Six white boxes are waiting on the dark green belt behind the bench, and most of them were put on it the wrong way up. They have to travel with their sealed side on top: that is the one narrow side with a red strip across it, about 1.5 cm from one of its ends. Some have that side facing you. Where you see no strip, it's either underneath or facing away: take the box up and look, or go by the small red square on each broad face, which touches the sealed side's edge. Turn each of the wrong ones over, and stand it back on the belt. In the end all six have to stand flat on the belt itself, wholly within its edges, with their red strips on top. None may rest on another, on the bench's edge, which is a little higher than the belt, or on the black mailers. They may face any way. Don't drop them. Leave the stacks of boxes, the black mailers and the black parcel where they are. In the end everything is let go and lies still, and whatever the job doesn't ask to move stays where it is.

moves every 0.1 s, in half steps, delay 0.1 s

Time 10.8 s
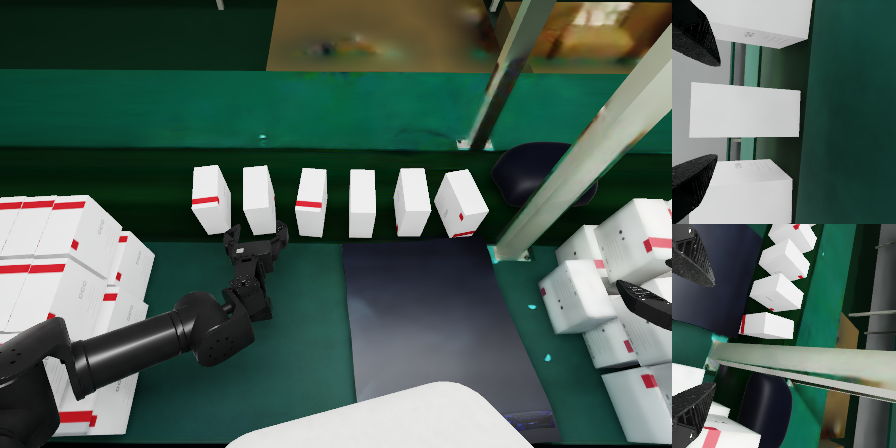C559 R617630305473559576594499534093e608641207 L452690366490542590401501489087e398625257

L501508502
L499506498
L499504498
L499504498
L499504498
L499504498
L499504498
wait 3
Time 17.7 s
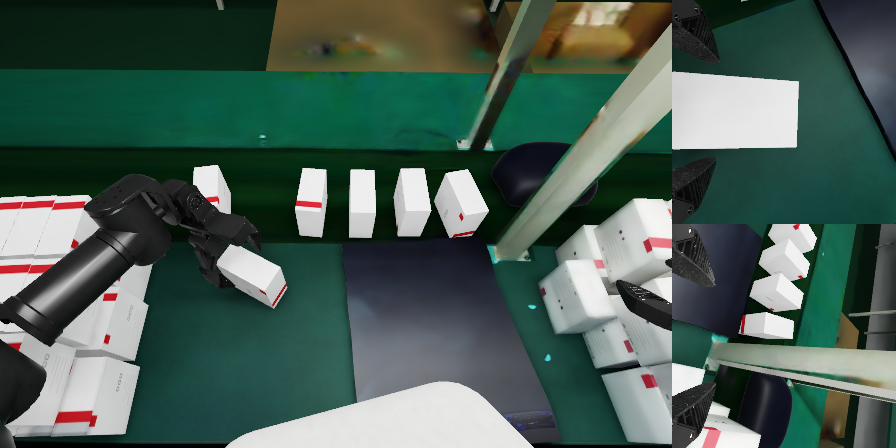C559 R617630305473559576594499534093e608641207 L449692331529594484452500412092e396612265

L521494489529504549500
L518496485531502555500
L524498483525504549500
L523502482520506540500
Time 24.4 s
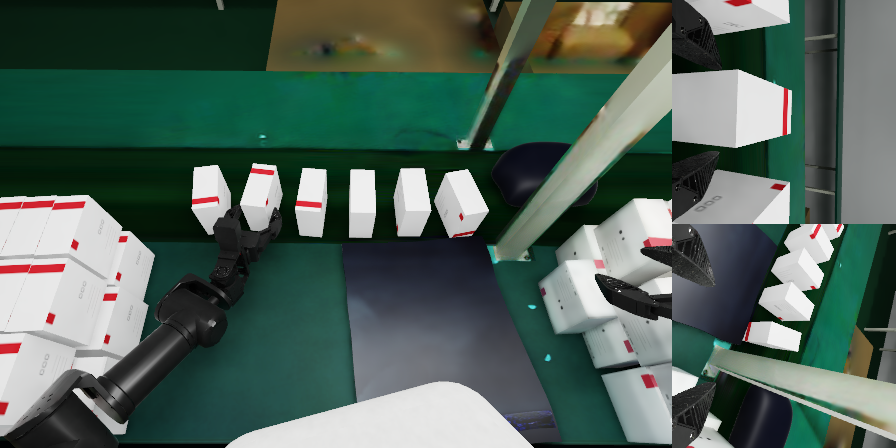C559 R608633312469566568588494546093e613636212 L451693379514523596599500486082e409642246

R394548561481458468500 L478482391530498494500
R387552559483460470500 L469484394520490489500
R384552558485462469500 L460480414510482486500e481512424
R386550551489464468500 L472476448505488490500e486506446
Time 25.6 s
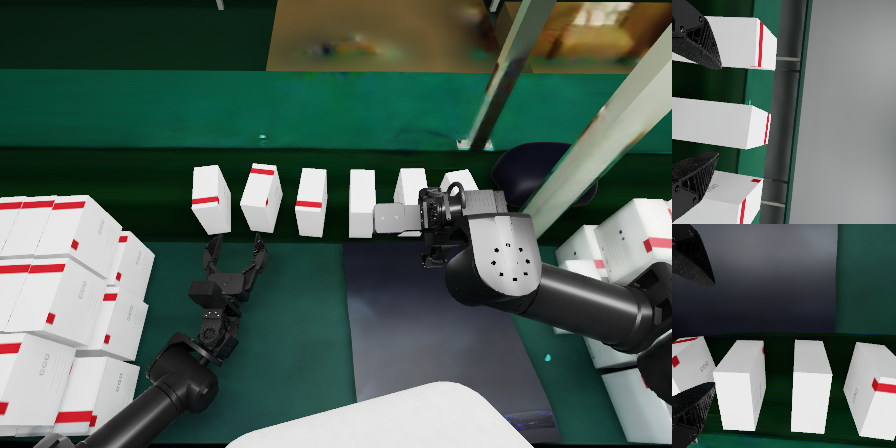C559 R542665342500592539489461591093e603609267 L443685356504502600600492496083e403645227

R425560529508418436500
R438554534507418441500
R441552537507416445500
R450550540501416453500
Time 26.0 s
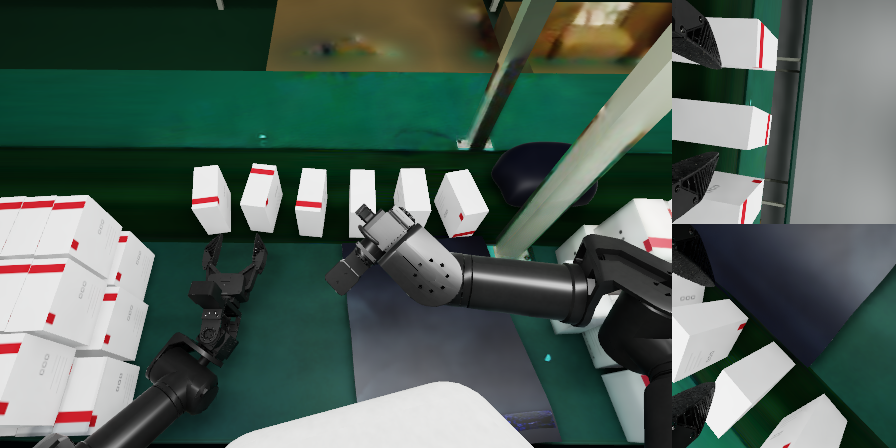C559 R526677348513586550425476561093e591605276 L443685356504503600600492496083e403645227

R458546546497416459500
R476534553495436472500
R489526554492454484500e461480517
R500516544493476492500e472492511
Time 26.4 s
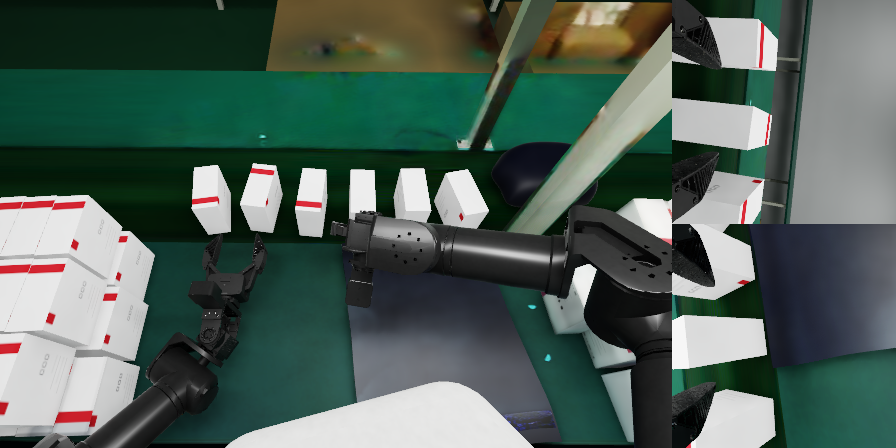C559 R516687355505585552401498512093e583598281 L443685356504503600600492496083e403645227

R503508535496490499500
R499502517
R503498508
hold
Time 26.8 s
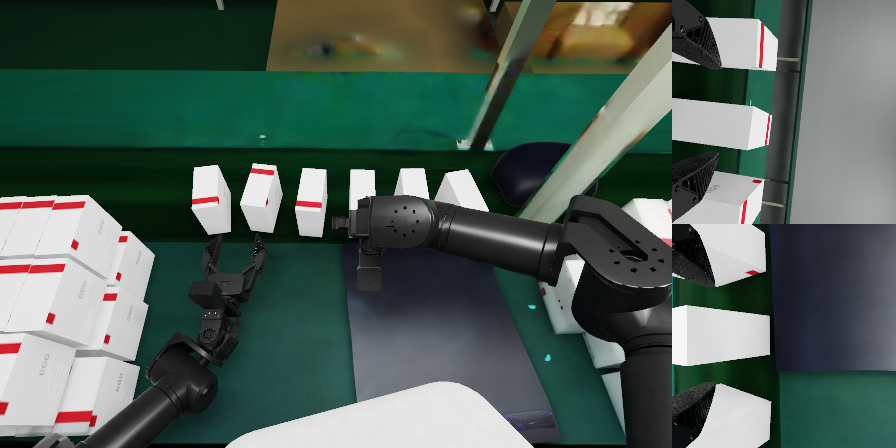C559 R517689361502587550400500504093e579597283 L443685356504503600600492496083e403645227

hold
R499504517
R501510535
R505514559
R505520572
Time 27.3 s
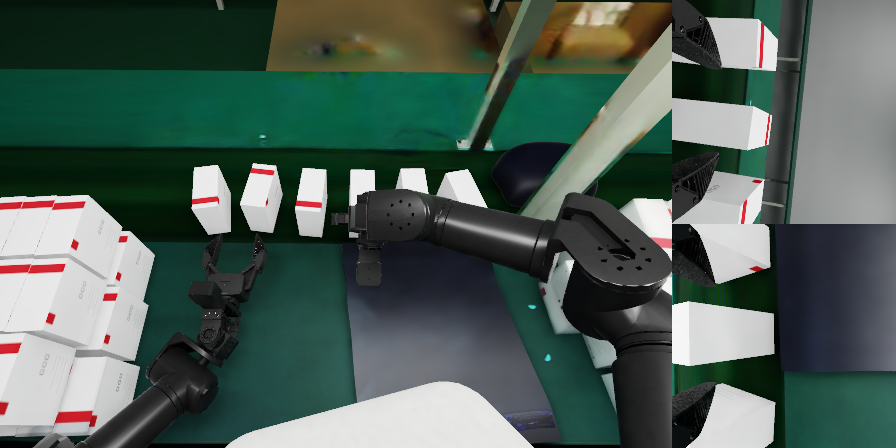C559 R516690365501587550400500503093e575597284 L443685356504503600600492496083e403645227

R505518566
R508518550
R508514531
R506510519
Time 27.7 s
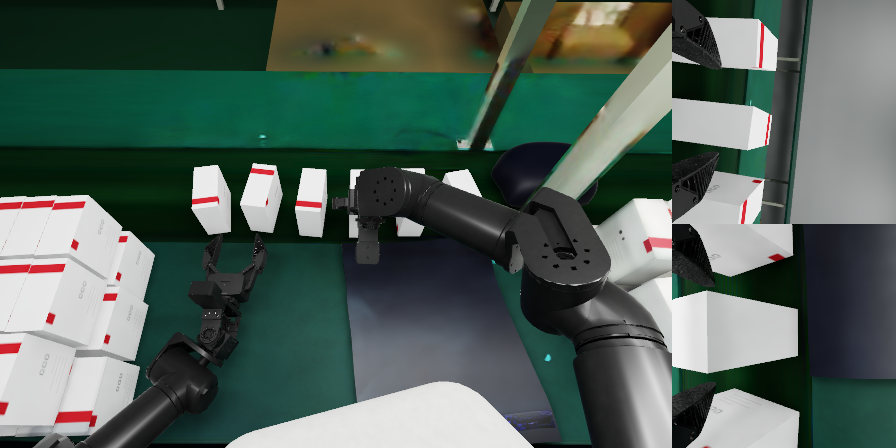C559 R517693377501587550400500503093e564599285 L443685356504503600600492496083e403645227

R502506506
R502504499
R501504497
R502504499
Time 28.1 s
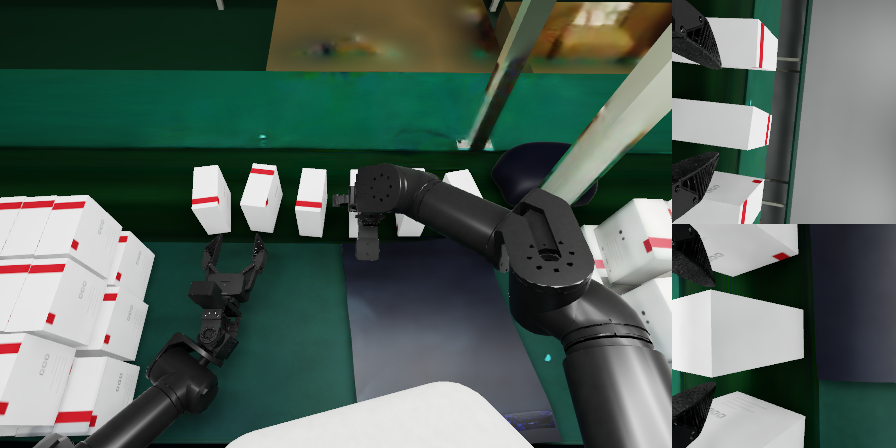C559 R517693379502587550400500504093e561599285 L443685356504503600600492496083e403645227

R502504499
R501504497
hold
hold
hold
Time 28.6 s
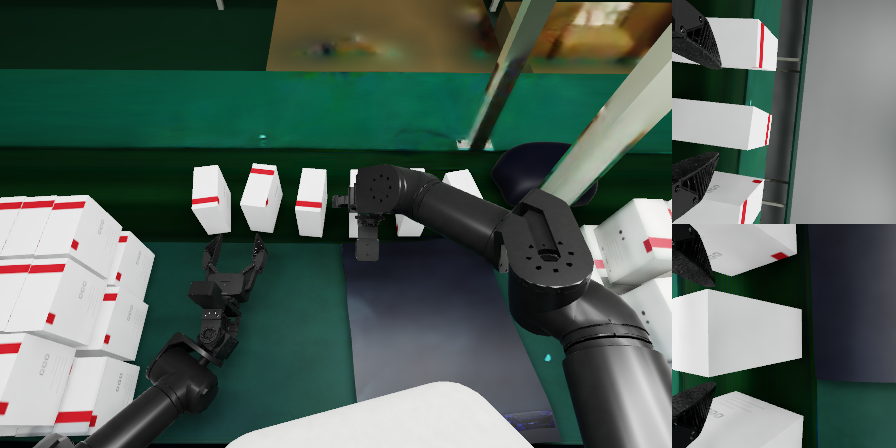C559 R517694378502587550400500503093e561599285 L443685356504503600600492496083e403645227

hold
R503500501500500500460
R501498502500500500460
R501498502500500500462
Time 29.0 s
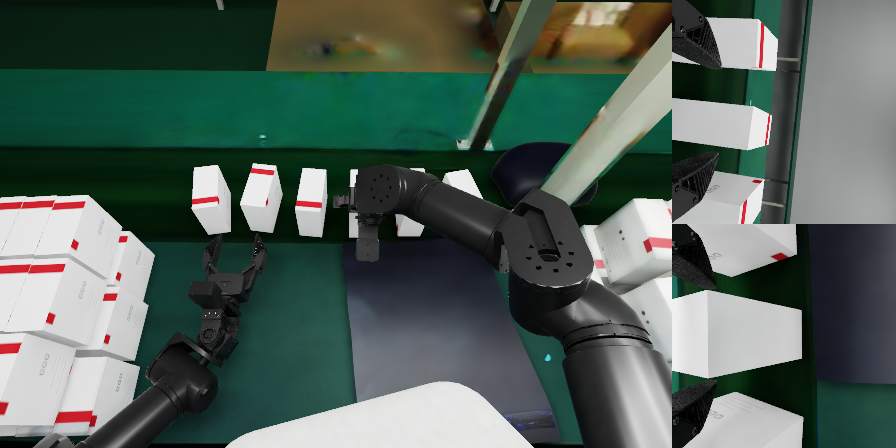C559 R517694379502587550400500504081e561599285 L443685356504503600600492496083e403645227

R500498500500500500478
R500486500500500500491
R500474500500500500491
R497438497500502500491
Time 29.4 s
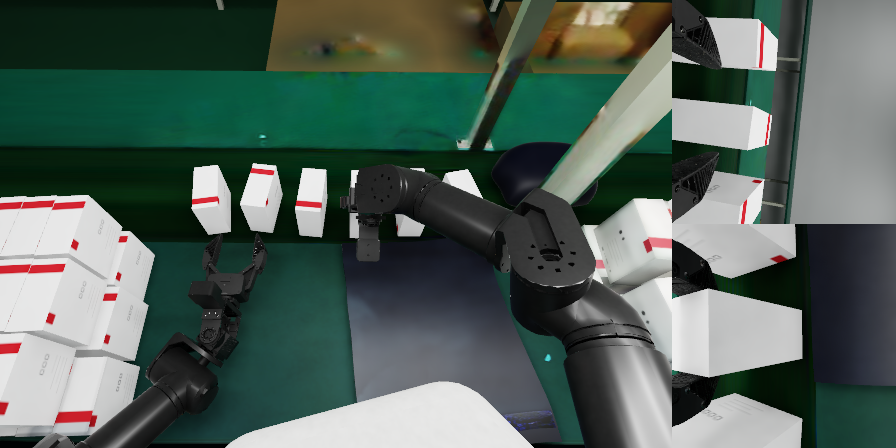C559 R518693378502587549400501504060e562599285 L443685356504503600600492496083e403645227

R494406496
R472402461499506504490e558474497
R455414424494514506490e561494492
R430446393491514510490
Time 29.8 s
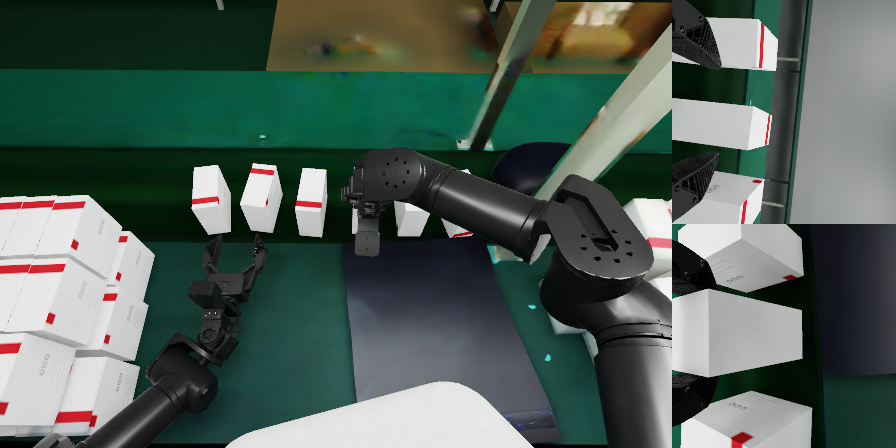C559 R517679372506588547400502509060e570594285 L443685356504503600600492496083e403645227

R427466385492514507490
R434484379492514503490
R436488378494512502490
R438494378498508501490
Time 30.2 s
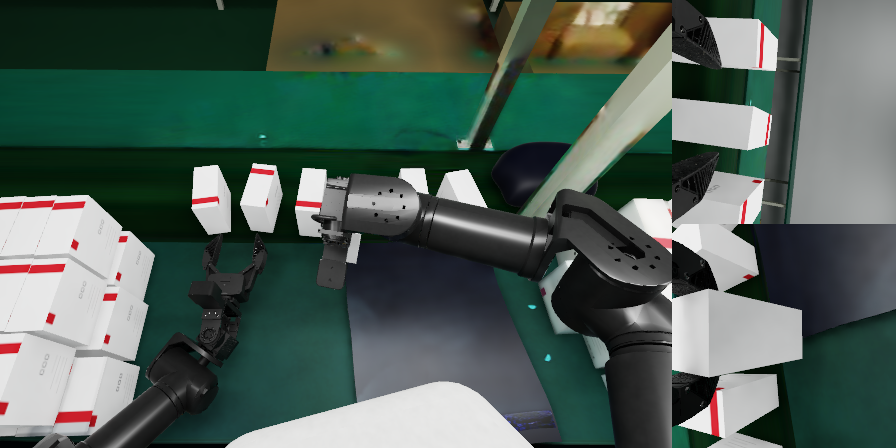C559 R506673349510590542402501522060e574597284 L443685356504503600600492496083e403645227

R438498378502506499490
R441510374504500499490
R445518373506496500490
R451534375508494499490
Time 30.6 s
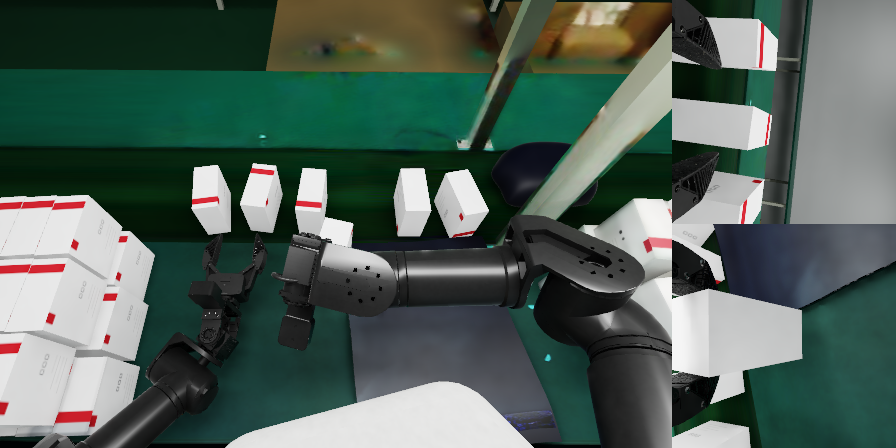C559 R495673326513589543404501527060e571604283 L443685356504503600600492496083e403645227

R457546377508494499490
R467556397504494499490
R475556420e459524493
R486540452e470506499
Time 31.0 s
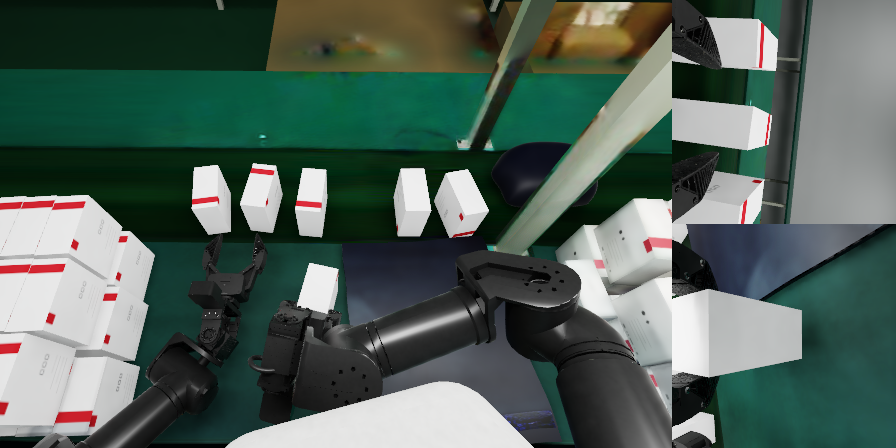C559 R488683304513587548403501525060e563613281 L443685356504503600600492496083e403645227

R490522472
R494506494
R495500497
R496498501
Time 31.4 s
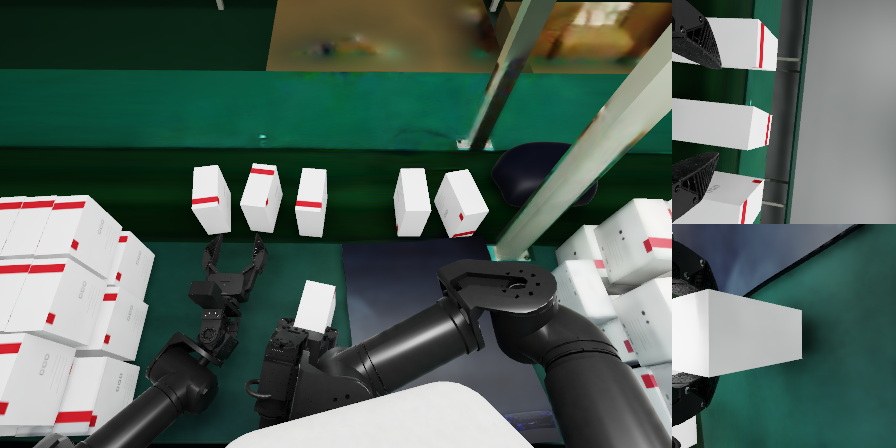C559 R487687299513587548403501524060e560614280 L443685356504503600600492496083e403645227

R496498501
R496498501
R496496501
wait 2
R499512503
R499526503
R502528499
R501520497
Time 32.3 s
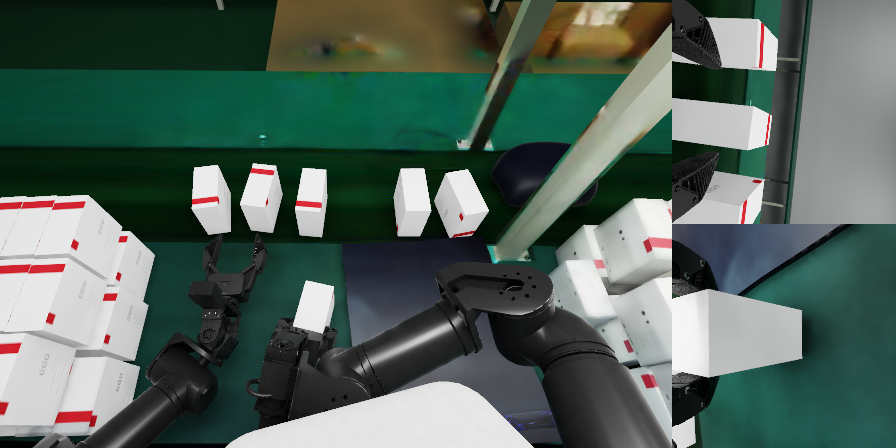C559 R486690299512587548403501524060e559615280 L443685356504503600600492496083e403645227

R500510500
R500504500
hold
hold
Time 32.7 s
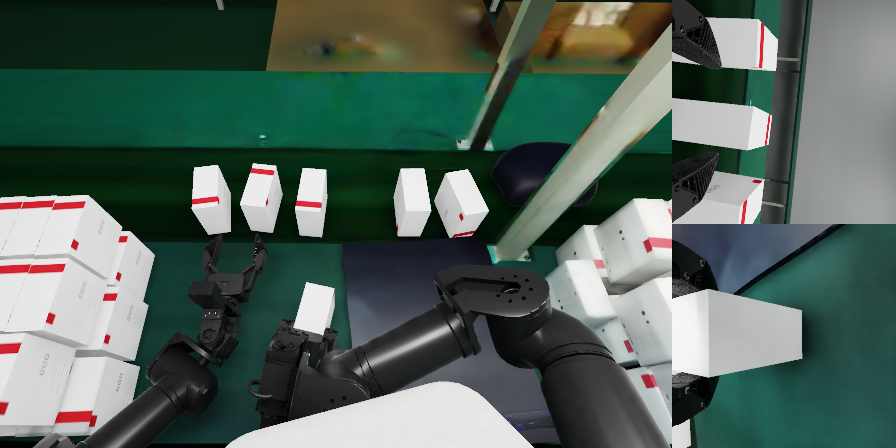C559 R487691299512587548403501524060e559616279 L443685356504503600600492496083e403645227

R500502500500498500534
R500502500500498500534
R504502501490500501529
R506504504480500503513
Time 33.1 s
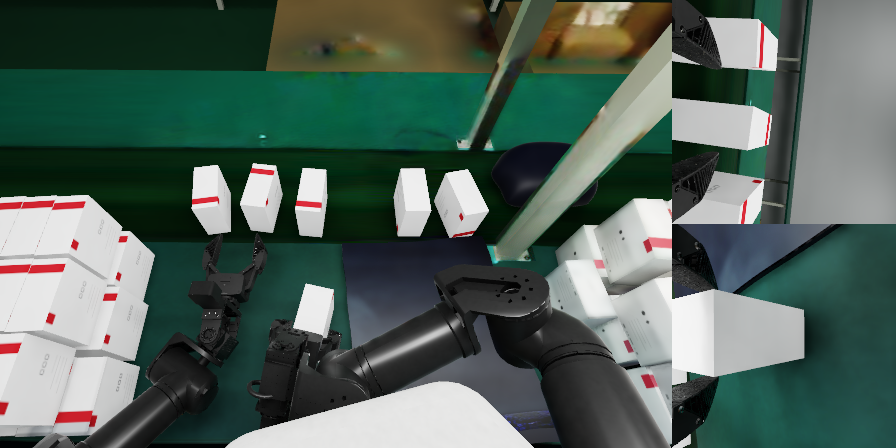C559 R486692299512588547403501523085e560616279 L443685356504503600600492496083e403645227

R504498511461500509500
R503494514444500515500
R503486528435506520500
R502486531430506519500
